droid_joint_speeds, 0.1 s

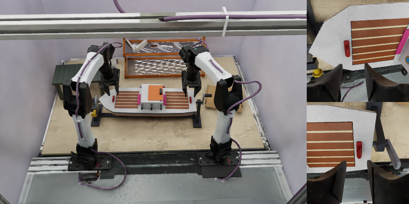R joints 22 97 95 -80 3 25, 275 -185 182, 13 -1 -99, -5 -100 0, 40. L joints -15 97 97 -79 8 -15, 291 195 194, 13 -17 -98, -4 -98 17, 39. Camera -638 29 1172, 66 -2 -75, -4 -100 0

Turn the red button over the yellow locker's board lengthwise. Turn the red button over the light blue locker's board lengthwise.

[0.00, -0.03, -0.04, 0.02, 0.00, -0.01, 0.54, -0.12, 0.16, 0.13, -0.10, -0.21, -0.04, 0.54]
